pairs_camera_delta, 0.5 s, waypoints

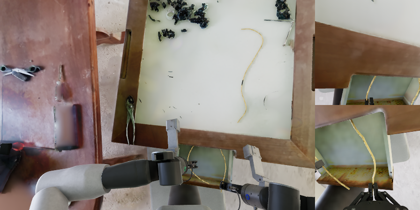R 243 302 639, -20 32 93, 93 37 7, 2. L 125 237 680, 40 30 87, 91 -21 -35, 2. Camera 723, -15 -11 -98

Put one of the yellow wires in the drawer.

R: position x=-1 y=-11 z=+1 rotation rx=-0.1 ry=-0.1 rz=+0.0 grip=-2 | L: position x=+0 y=-7 z=+1 rotation rx=+0.5 ry=-0.6 rz=-0.2 grip=-2
